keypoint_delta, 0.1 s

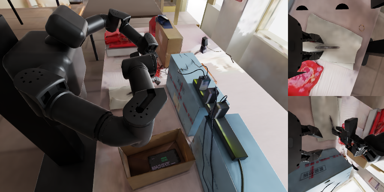R 50 599 668, 30 78 55, 93 -37 2, 55. L -34 749 809, -22 97 -15, -51 1 86, 34. Camera 788, 0 72 69, 100 0 0

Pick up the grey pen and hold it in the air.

R500500500504498500496502500 L500506500502501496497501504
